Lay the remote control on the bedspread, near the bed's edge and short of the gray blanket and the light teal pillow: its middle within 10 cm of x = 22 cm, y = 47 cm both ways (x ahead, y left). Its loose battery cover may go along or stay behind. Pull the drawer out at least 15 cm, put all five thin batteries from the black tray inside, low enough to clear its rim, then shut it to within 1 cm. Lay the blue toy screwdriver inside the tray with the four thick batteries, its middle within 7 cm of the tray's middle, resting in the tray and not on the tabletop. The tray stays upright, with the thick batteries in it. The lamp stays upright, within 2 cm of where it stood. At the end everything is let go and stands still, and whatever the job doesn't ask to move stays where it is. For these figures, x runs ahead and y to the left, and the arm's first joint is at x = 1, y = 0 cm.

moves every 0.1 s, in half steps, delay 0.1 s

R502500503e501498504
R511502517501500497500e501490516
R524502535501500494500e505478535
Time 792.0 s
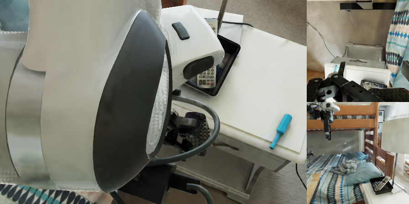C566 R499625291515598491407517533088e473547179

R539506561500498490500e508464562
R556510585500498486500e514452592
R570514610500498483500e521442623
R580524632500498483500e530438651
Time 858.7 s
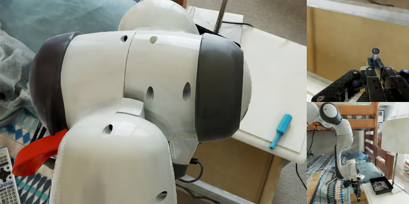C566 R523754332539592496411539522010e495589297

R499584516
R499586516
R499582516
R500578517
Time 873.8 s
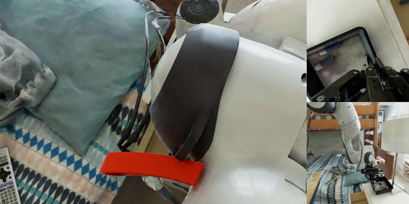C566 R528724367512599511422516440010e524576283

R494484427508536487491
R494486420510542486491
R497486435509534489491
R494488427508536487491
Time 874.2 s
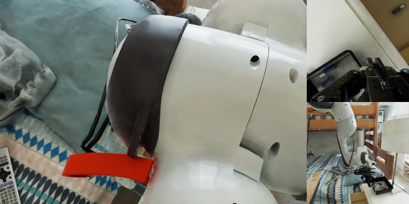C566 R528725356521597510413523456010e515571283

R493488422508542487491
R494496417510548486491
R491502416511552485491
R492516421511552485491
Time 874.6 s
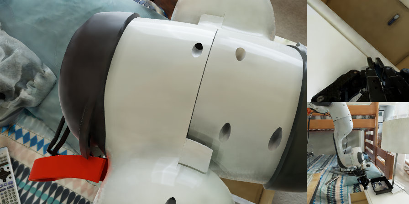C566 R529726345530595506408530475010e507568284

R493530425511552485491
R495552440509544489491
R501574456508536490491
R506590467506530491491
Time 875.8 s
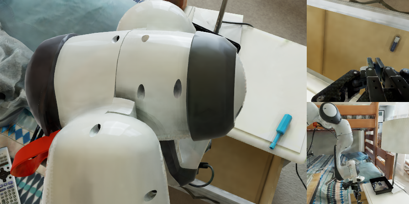C566 R530753327543590494412543517010e494589297

R496588515507504500491
R493590514506502501491
R494588516506500501491
R494584516506500501491
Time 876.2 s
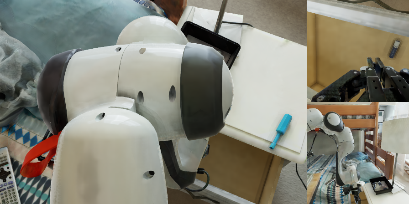C566 R530765327544590493412544519010e493600300

R494578516506500501491
R493558514507500503491
R495550513507500503491
R495542513507502503491
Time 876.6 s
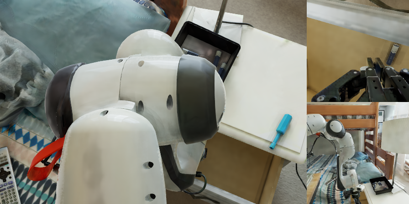C566 R530773328544589493413545519010e493609301

R496538512507500503491
R495536511
R495534511
R497532509
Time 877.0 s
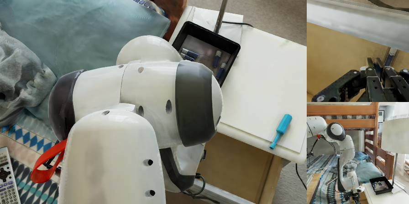C566 R530778328544589494413545520010e493613302

R497532509
R496530508
R496524508
R496518508
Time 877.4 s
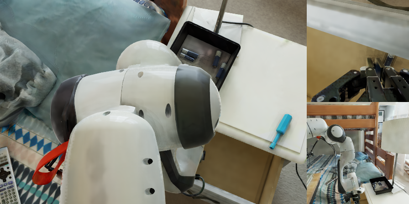C566 R530781328545589494413545519010e493616302

R496514508504502502514
R496510508504502502514
R496510505504502502514
R495508503502502503505
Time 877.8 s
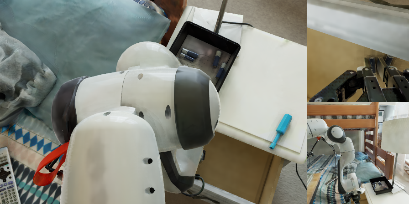C566 R530782329545589495413545520021e493617302

R497508502
R497506502
R496506501
R496506501
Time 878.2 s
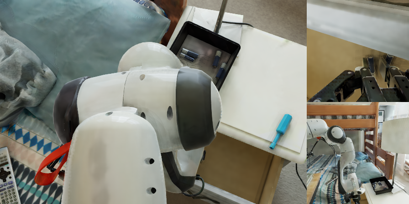C566 R530782329544590495413544521023e493618302

R496504501
R496504501
R496504501
R496504501
R496504501
R496504501
R496504501
R496466501
R496428501
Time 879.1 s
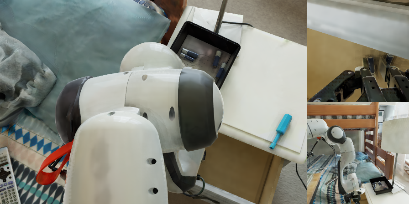C566 R530782329544590495412544521023e494617302

R494380499
R500338493
R503354486498500497493
R503340479493490497493
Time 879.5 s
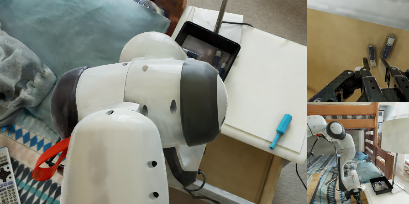C566 R529773333542591497412541522022e494609301

R502332472488478496495
R501318470484464494500
R503352469486472493500
R503344469484466491500
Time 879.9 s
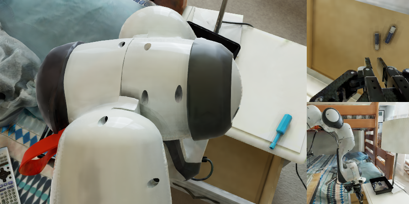C566 R528758334541591500410540514016e495594299

R503350479484460491500
R501344494482452491500
R501360512482448495500
R499378523484448499500
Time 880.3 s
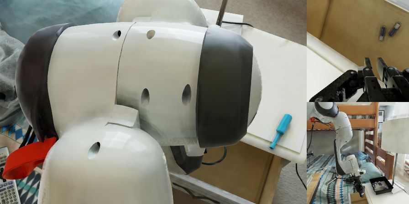C566 R528741337541591504409541495016e495579293

R499406530485450506500
R500428536485450510500
R500446546486452512500
R498458562487450513500
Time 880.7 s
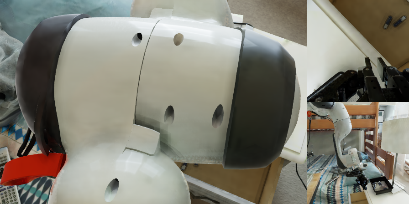C566 R527728346537592510413539469016e499570287

R498470547491464511500
R496476554491462511500
R495480559491460511500
R494486548491466508500
